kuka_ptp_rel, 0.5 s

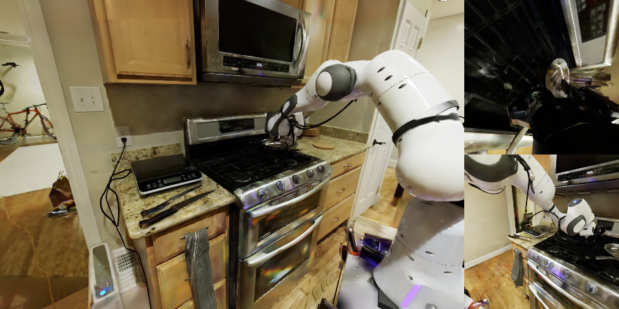R joints -34 45 -8 -88 12 180 102, 646 -591 164, 52 -52 -68, 26 -66 71, 41. Camera 151 541 450, 56 -76 -32, -80 -60 1

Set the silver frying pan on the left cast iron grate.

PTP_REL {A1 -1.23, A2 0.32, A3 0.59, A4 0.33, A5 -1.70, A6 0.46, A7 1.90}
GRIP(40.4)
